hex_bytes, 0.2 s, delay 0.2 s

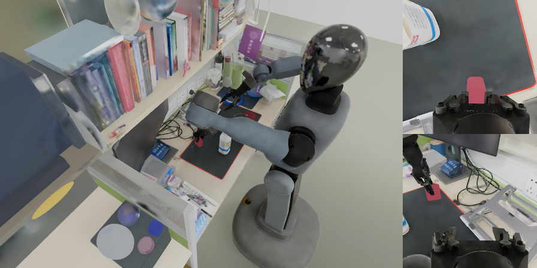R 134 1018 1085, -73 61 -30, -38 0 93, 67. L -15 1103 876, -13 98 17, -80 0 -60, 26. Camera 1158, 0 76 65, 100 0 0

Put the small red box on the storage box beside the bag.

80080080080080080058680880581980580B7FBFFF
